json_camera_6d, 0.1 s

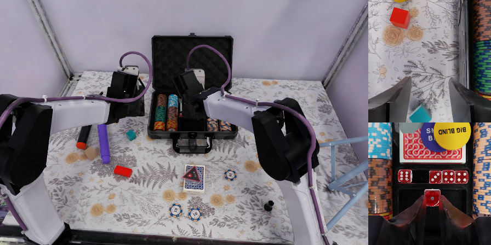R 30 -42 870, 0 -15 99, 100 -1 0, 16. L -178 -52 847, -1 -23 97, 100 1 1, 44. Camera 712, 0 -65 -76
{"right": {"position": [0.030, -0.042, 0.870], "rotation": [-0.007, -0.989, -0.146, 1.000, -0.006, -0.003], "gripper": 0.016}, "left": {"position": [-0.178, -0.052, 0.847], "rotation": [0.018, -0.972, -0.234, 1.000, 0.015, 0.014], "gripper": 0.044}}

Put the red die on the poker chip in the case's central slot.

{"right": {"position": [0.014, -0.048, 0.890], "rotation": [-0.001, -0.989, -0.147, 1.000, 0.000, -0.008], "gripper": 0.000}, "left": {"position": [-0.178, -0.052, 0.847], "rotation": [0.018, -0.972, -0.234, 1.000, 0.015, 0.014], "gripper": 0.044}}
